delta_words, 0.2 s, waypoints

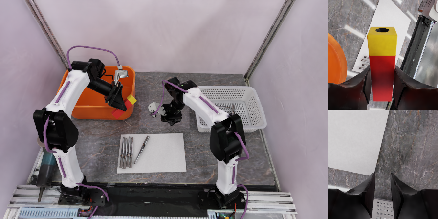R 36 792 447, -42 90 -10, -28 -2 96, 25. L -173 697 470, 79 60 -9, 36 -58 -74, 32. Camera 913, 1 84 55, 100 -1 0

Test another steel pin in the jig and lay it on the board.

R right 74 up 33 away 27 cw 28 tipleft 2 close 1 L right 0 tipaway 0 close 32
